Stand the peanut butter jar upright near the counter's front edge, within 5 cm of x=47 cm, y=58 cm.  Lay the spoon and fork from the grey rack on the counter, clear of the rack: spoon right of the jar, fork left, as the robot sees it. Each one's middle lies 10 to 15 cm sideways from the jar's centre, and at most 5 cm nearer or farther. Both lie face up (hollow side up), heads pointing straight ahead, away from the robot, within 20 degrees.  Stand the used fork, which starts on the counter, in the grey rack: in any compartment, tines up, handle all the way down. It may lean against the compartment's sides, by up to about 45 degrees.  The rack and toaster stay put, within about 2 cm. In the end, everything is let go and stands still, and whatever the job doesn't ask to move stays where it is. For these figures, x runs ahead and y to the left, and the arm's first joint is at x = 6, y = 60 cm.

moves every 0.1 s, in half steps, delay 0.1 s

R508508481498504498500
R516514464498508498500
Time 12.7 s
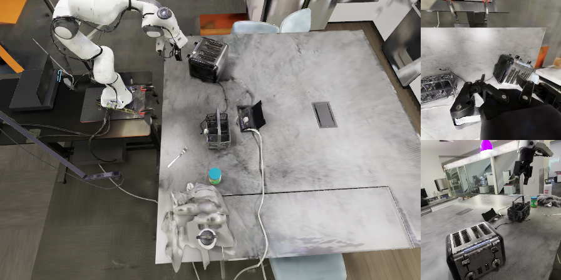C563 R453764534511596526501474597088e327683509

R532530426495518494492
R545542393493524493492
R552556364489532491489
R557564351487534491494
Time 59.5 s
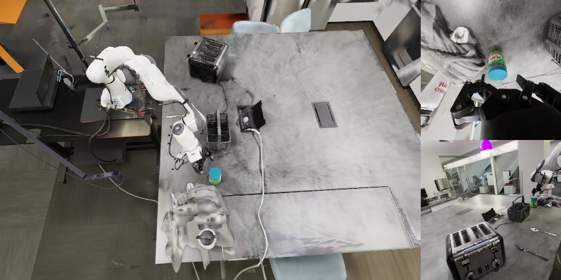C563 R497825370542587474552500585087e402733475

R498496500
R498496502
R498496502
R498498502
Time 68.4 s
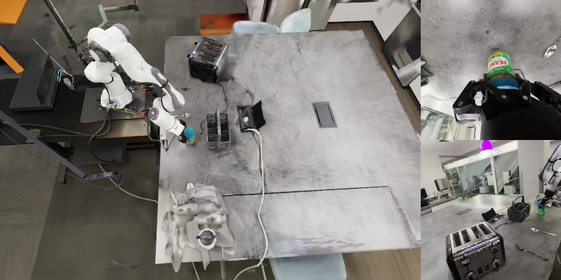C563 R463834433544589512487493599076e376698486

R394478698502448498490
R402476697502448496490
R417478700499448494490
R427478701499448494490
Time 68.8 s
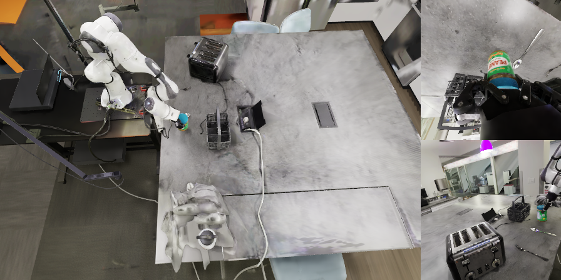C563 R452834460540589524462492592076e368691494

R437478702497446492490
R445480701497446490490
R448480697497446490490
R450482692495448490490
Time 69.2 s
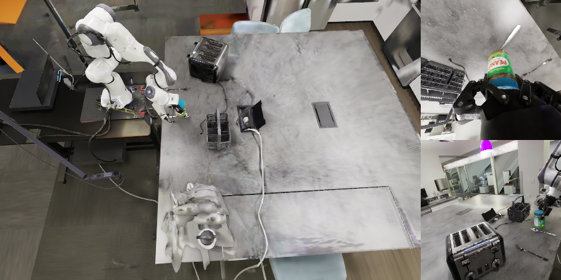C563 R447833489535587534438494579076e362687502

R453502668495454490490
R455520642495460492490
R461546585495474494490
R468566536494486497490
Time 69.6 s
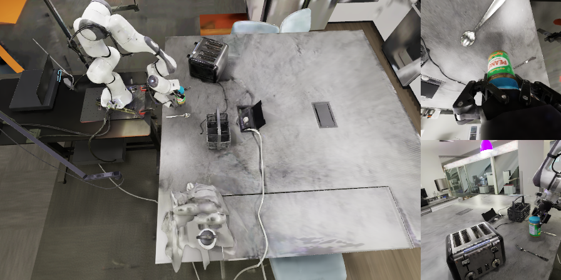C563 R444834515530586541421498562076e361686509

R476566503494494501490
R483560488
R493538489
R499520490
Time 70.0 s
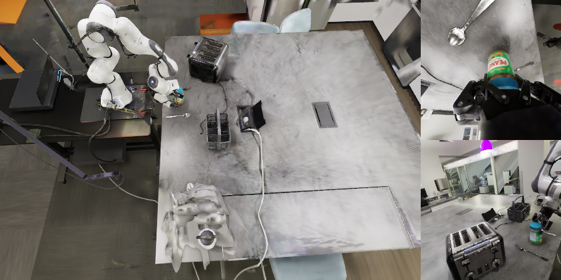C563 R440842519529586542419499558076e367688508

R499506490
R495502488
R493502489
R491502489
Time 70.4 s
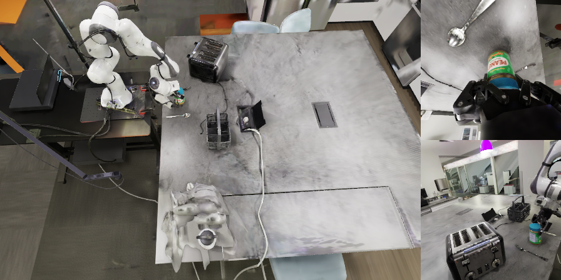C563 R441844519528586542418499558076e369689507

R491502491498502500514
R491502495498502500512
R490502499500500500512
R490502501500500500506
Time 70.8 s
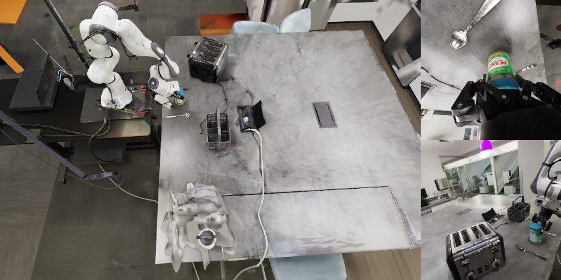C563 R441844517529586541419500559085e369689507

R490502503
R490502503
R490500503
R492500503
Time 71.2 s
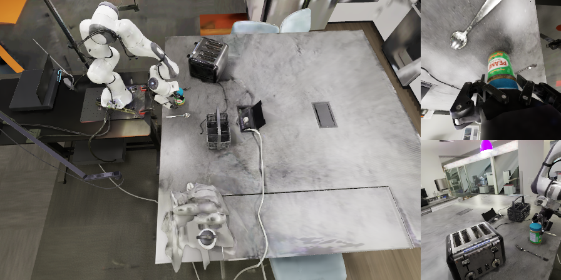C563 R441844517530586541419500559088e369689507

R496498502
hold
hold
hold
hold
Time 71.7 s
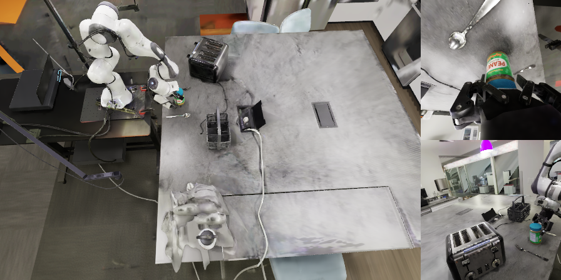C563 R440844517529587541419500559088e369689507

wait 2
R493486495
R489472487
R481444476
R473420469
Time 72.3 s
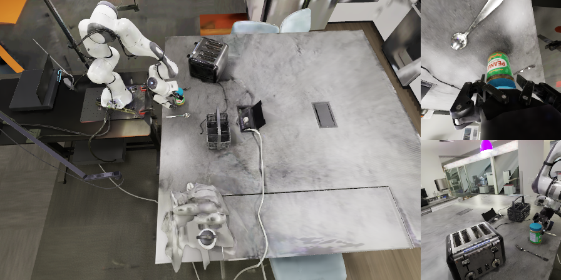C563 R440842516530587540419501559088e366688508

R468392465
R464372464
R462368468
R463370470
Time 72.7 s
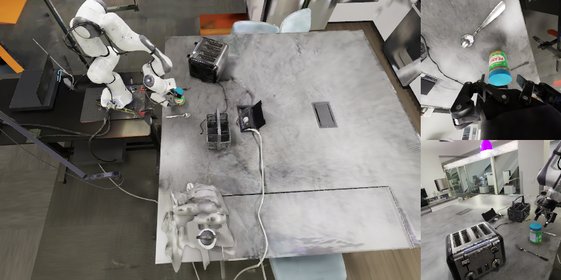C563 R438829511530586541418501558088e351684511

R465396478
R470422481
R476456484
R481482488499502506500
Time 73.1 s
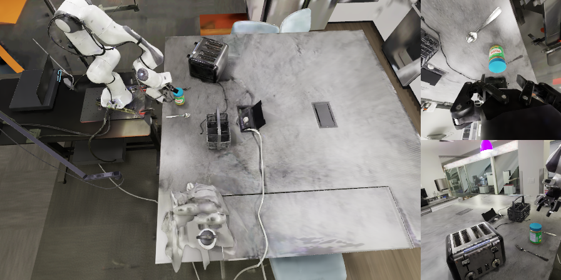C563 R435814509531585542418502558088e333683517

R487496487499502508500
R489504487499502508500
R493504487499502508500
R495504486499502506500
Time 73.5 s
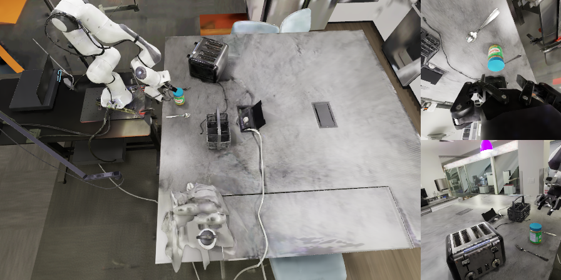C563 R434812509531586541419502558088e329683519

R497502488
R499500494
hold
R504498502
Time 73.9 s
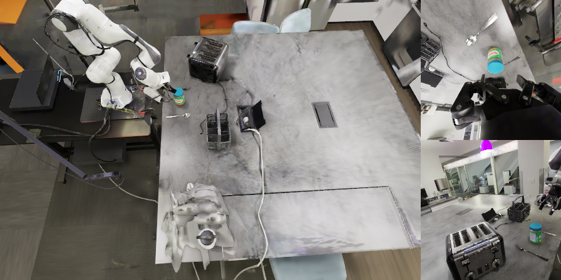C563 R432812507529586541419500559088e329683519

R506498503
R506498501
R506498499
R504498500
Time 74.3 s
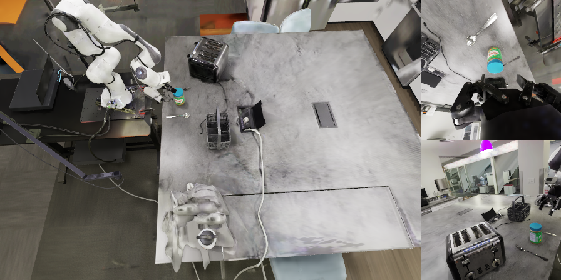C563 R432812508529587540419500559088e329683519

hold
hold
hold
hold
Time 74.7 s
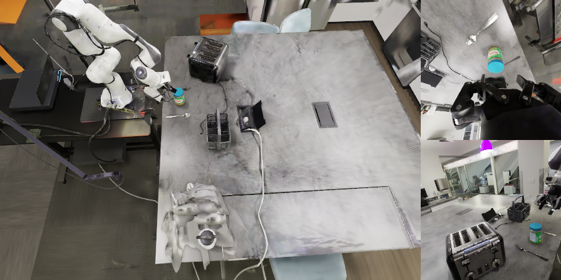C563 R433812507529587540419500559088e329683519

hold
hold
hold
hold
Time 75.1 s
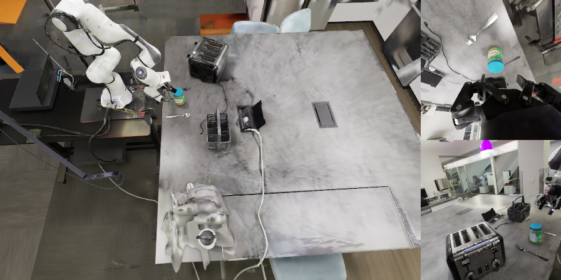C563 R433812507529587540419500559088e329683519

hold
hold
hold
hold
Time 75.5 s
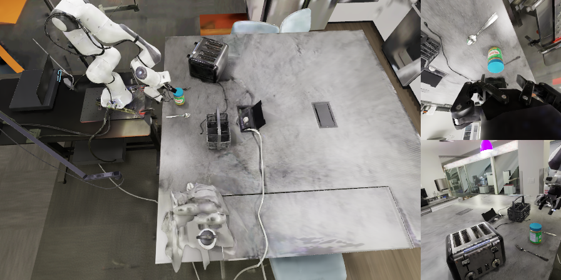C563 R433812507529587540419500559088e329683519

done
